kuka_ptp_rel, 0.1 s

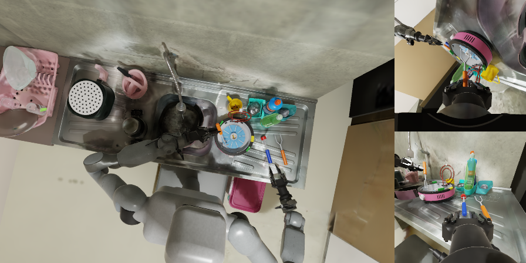R joints 42 -43 -118 98 51 28 -36, 269 -437 40, 82 42 -39, 45 -89 0, 36. L joints 36 -40 31 -118 101 -10 2, 400 -81 167, 42 -87 -26, 65 48 -59, 18. Camera 263 3 1490, 8 2 -100, 20 -98 0

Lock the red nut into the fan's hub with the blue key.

R: PTP_REL {A1 1.32, A2 0.60, A3 -1.15, A4 -0.03, A5 -0.44, A6 -0.56, A7 1.21}
R: GRIP(35.7)
L: GRIP(4.2)
